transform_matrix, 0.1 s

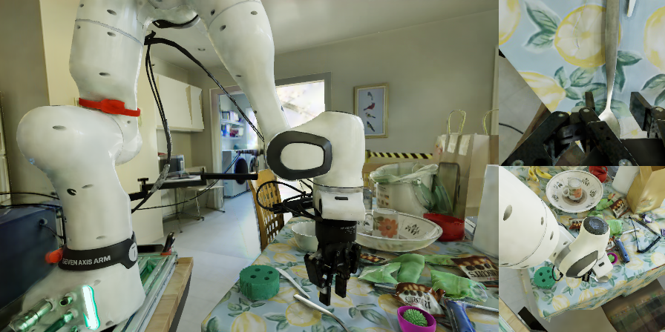R 446 -47 64, -2 -1 -100, 88 47 -3, 38. Camera 264 -482 355, 6 99 -8, 100 -7 -4
matrix: -0.475 0.880 -0.025 0.446 0.880 0.475 -0.011 -0.047 0.002 -0.027 -1.000 0.064; gripper: 0.038

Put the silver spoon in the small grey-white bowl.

matrix: -0.468 0.883 0.000 0.448 0.883 0.468 0.005 -0.048 0.004 0.002 -1.000 0.042
